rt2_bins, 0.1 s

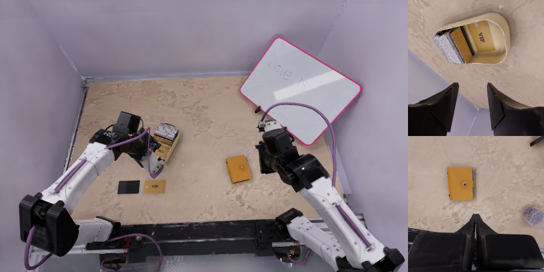R 206 -227 180, 58 9 -81, 15 -99 -1, 0. L 319 191 135, 30 -29 -91, -63 65 -42, 50. Camera -86 -27 938, 47 0 -88, -4 -100 -2

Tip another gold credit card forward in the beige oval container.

0 128 128 128 128 128 128 255 132 126 123 124 122 128 111
